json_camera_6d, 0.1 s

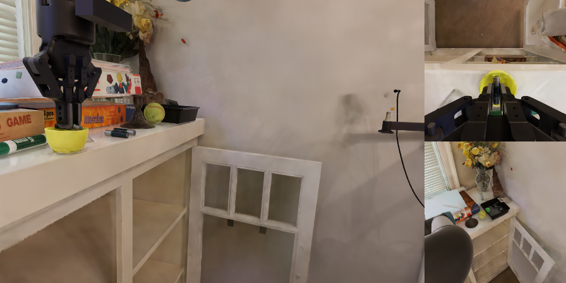R -218 -41 411, -7 98 18, -24 15 -96, 9. Camera 103, 6 -98 -18
{"arm": {"position": [-0.218, -0.041, 0.411], "rotation": [0.969, 0.105, -0.223, -0.237, 0.155, -0.959], "gripper": 0.009}}

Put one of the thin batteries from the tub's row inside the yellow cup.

{"arm": {"position": [-0.219, -0.024, 0.412], "rotation": [0.970, 0.102, -0.222, -0.236, 0.153, -0.960], "gripper": 0.000}}
